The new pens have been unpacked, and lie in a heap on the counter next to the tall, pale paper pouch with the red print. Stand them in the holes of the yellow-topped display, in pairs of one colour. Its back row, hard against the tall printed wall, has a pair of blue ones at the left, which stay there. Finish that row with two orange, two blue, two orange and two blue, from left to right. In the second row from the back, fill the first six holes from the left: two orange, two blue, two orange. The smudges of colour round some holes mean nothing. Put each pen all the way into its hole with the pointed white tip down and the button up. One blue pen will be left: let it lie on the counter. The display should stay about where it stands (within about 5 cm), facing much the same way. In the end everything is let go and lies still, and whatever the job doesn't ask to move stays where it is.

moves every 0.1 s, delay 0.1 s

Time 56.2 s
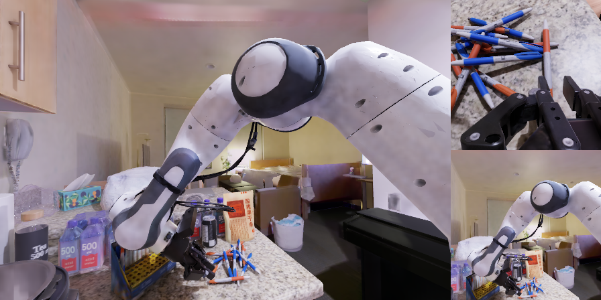C500 R490595378572568517508516402023e527476322

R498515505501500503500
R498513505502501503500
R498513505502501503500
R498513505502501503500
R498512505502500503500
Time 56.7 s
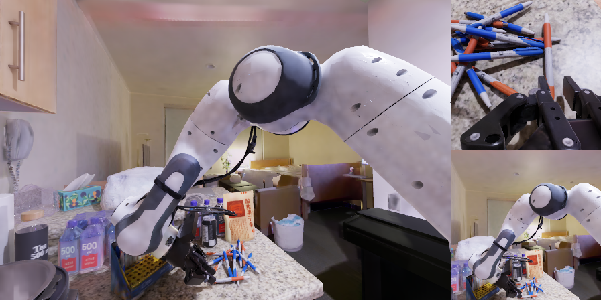C500 R491598379572568516508515401023e526478322

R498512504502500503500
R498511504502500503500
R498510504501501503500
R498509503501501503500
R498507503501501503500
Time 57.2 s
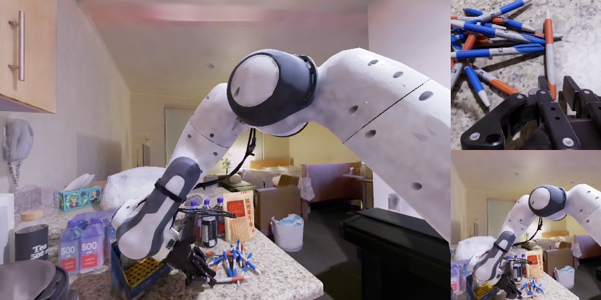C500 R491600379572568517508516402023e525479323

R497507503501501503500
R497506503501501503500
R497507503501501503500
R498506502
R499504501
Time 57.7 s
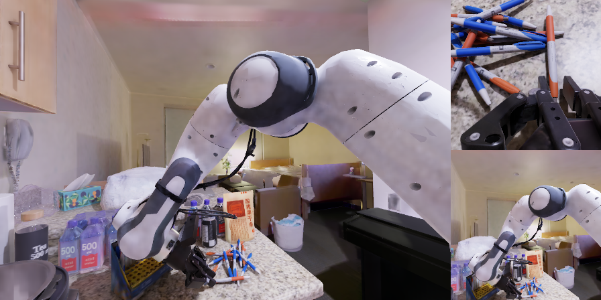C500 R490601380571569517507516402023e525479323

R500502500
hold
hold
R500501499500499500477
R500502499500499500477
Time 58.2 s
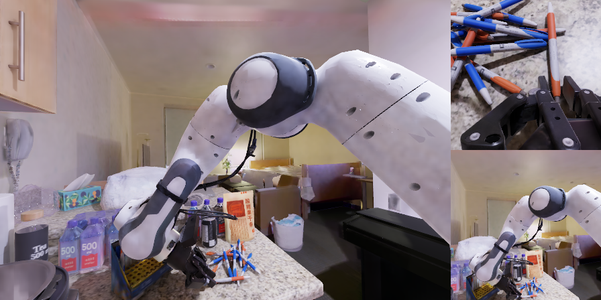C500 R490602380570569516507517402023e525479324

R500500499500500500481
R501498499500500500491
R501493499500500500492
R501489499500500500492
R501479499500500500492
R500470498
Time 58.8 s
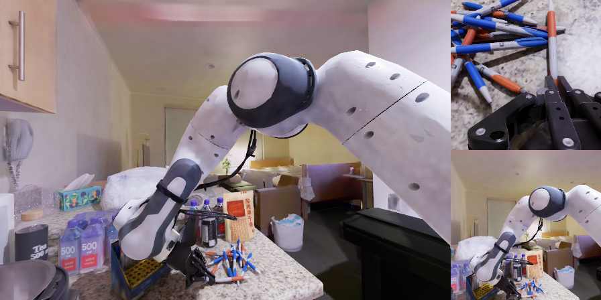C500 R490602380570570517507517402009e526479324

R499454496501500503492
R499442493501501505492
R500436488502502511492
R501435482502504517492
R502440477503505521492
